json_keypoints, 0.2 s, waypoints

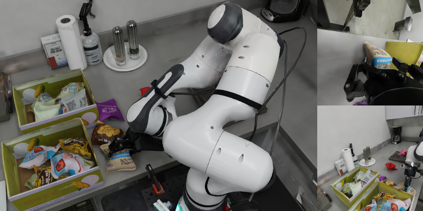R 345 165 39, -7 63 -78, -4 77 63, 88. Camera -301 267 1103, 59 -25 -76, -40 -92 -1
{"arm": {"points": [353.4, 89.7, 131.6, 346.9, 123.3, 4.6, 342.2, 206.6, 72.4]}}

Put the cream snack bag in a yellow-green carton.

{"arm": {"points": [353.9, 91.6, 129.3, 347.5, 124.0, 2.0, 342.5, 207.9, 69.0]}}
